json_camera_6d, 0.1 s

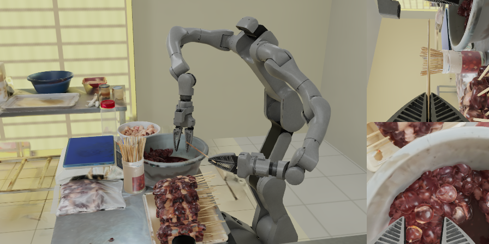R -6 132 1842, -7 98 18, -95 -12 30, 48. L 116 155 1558, -94 -11 33, 1 94 34, 2. Camera 905, 0 -94 -34
{"right": {"position": [-0.006, 0.132, 1.842], "rotation": [-0.317, 0.149, -0.937, -0.946, -0.121, 0.301], "gripper": 0.048}, "left": {"position": [0.116, 0.155, 1.558], "rotation": [0.347, -0.321, 0.881, 0.007, 0.940, 0.340], "gripper": 0.002}}

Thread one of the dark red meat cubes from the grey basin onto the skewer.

{"right": {"position": [-0.003, 0.135, 1.845], "rotation": [-0.331, 0.154, -0.931, -0.942, -0.120, 0.315], "gripper": 0.049}, "left": {"position": [0.116, 0.155, 1.558], "rotation": [0.347, -0.320, 0.882, 0.005, 0.941, 0.339], "gripper": 0.000}}
